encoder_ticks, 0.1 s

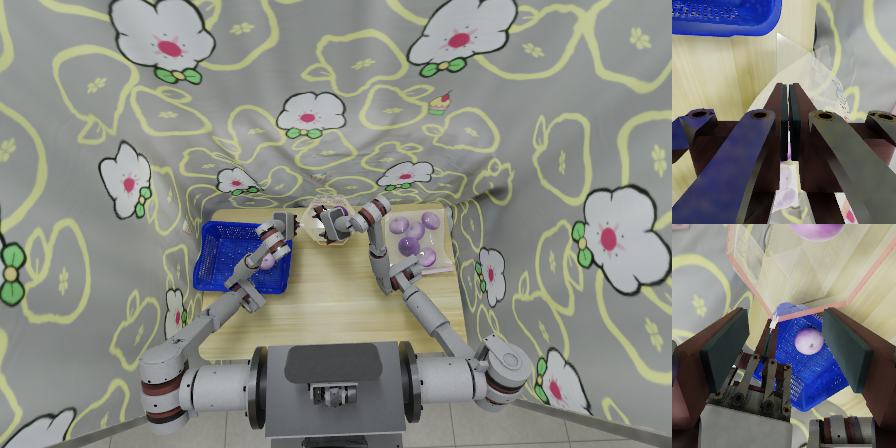R joints 152 -115 -103 -94 11 132 104, 445 33 323, 33 33 -89, -84 -33 -43, 53. L joints -123 -103 140 -123 -8 132 -145, 476 115 250, 37 -14 -92, 93 -3 38, 2. Camera 63 -7 1347, 35 -1 -94, -3 -100 0
3780,737,871,983,2176,3545,3237,53,650,878,3639,654,1961,3555,403,2

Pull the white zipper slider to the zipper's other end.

3760,736,850,992,2176,3501,3367,54,649,878,3642,652,1963,3556,404,0
